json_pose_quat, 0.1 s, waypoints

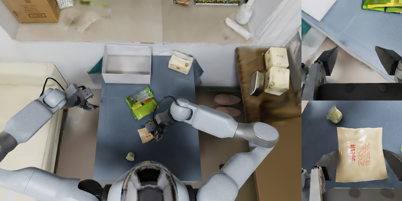R 315 4 93, -20 51 -84, 93 37 1, 81. L 484 301 133, 29 -41 -86, -81 -59 1, 70. Camera 38 8 1307, 36 -2 -93, 1 -100 2
{"right": {"position": [0.315, 0.004, 0.093], "rotation": [0.234, -0.538, -0.793, -0.163], "gripper": 0.081}, "left": {"position": [0.484, 0.301, 0.133], "rotation": [0.122, 0.861, -0.437, 0.232], "gripper": 0.070}}

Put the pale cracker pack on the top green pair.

{"right": {"position": [0.348, 0.008, 0.099], "rotation": [0.214, -0.611, -0.741, -0.176], "gripper": 0.076}, "left": {"position": [0.484, 0.301, 0.132], "rotation": [0.121, 0.861, -0.436, 0.231], "gripper": 0.071}}
